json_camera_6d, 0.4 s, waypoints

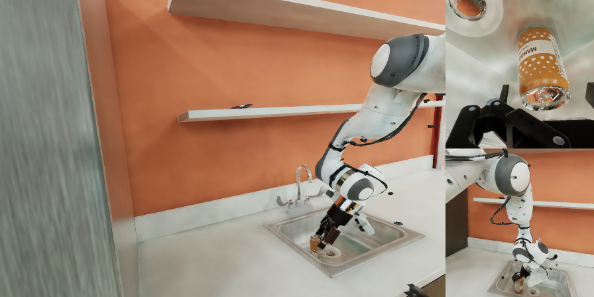R 376 366 846, -44 85 27, -32 13 -94, 87. Camera 591, -6 -99 -13
{"arm": {"position": [0.376, 0.366, 0.846], "rotation": [0.836, 0.505, -0.214, -0.320, 0.133, -0.938], "gripper": 0.087}}

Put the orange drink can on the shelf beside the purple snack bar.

{"arm": {"position": [0.370, 0.379, 0.852], "rotation": [0.843, 0.499, -0.202, -0.312, 0.147, -0.939], "gripper": 0.087}}
